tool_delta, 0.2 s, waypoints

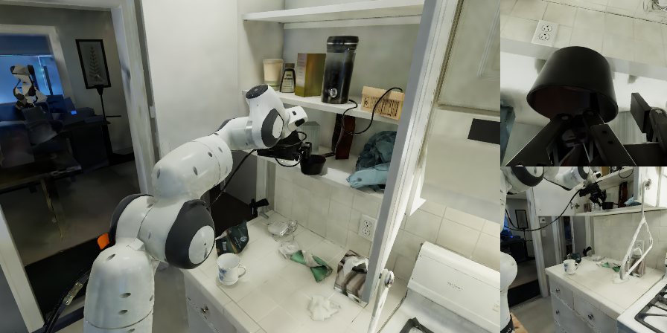R 185 383 968, 49 76 43, -76 13 64, 38. Camera 895, 0 39 92, 100 0 0

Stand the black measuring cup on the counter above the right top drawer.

R495500503500499500501
